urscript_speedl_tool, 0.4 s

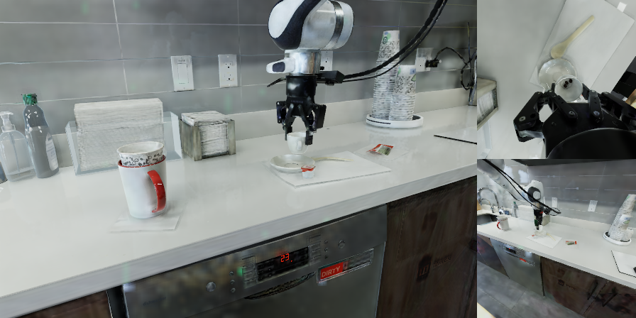R 150 201 775, -3 100 -2, 64 1 -77, 64. Camera 286, -1 30 95, 100 4 0

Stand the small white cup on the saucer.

speedl(in_tool([-0.010, -0.025, 0.042, 0.01, 0.00, -0.01]), a=5)
rq_move(186)
